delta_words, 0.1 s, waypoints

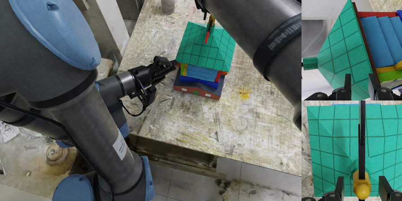R 139 504 508, 0 100 1, 95 1 -32, 41. L 3 604 397, 81 32 49, -27 95 -17, 22. Camera 885, -12 91 40, 99 13 0

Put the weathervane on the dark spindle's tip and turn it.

R down 2 tipaway 0 close 41 L up 1 near 1 tipaway 0
